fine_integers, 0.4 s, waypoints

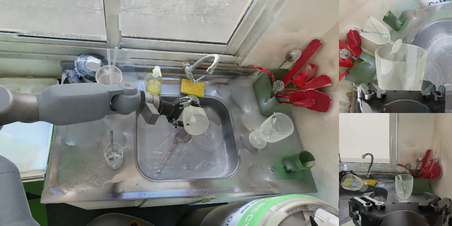R 303 -453 273, 89 37 -27, 38 -92 1, 103. L 559 -76 89, 30 -86 -42, -61 17 -77, 85. Camera 142 59 863, 45 -4 -89, 26 -95 18
30343,-45305,27275,-22888,-4623,-17356,10320,55902,-7620,8857,10942,-23098,16151,8482

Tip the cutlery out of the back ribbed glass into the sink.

30343,-45305,27275,-22888,-4623,-17356,10320,53872,-4031,13857,12577,-21192,15569,6476
